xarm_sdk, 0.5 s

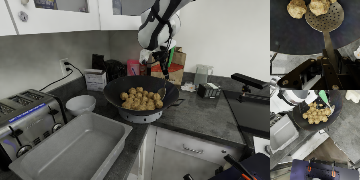R 592 -107 227, -4 -39 -92, 85 -50 18, 18. Camera 47 362 492, 80 -39 -46, -44 -90 1
arm.set_servo_cartesian([591.7, -106.8, 226.5, 169.0, 20.6, 55.3])
arm.set_gripper_position(170)

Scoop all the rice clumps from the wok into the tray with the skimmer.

arm.set_servo_cartesian([592.0, -96.8, 226.2, 174.1, 17.0, 57.2])
arm.set_gripper_position(0)
